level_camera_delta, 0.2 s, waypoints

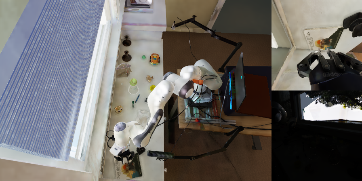R -76 1297 111, 5 88 -48, 99 0 10, 32. Camera 1394, 0 89 46, 100 0 0

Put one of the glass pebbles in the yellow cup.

R497461541503517500501
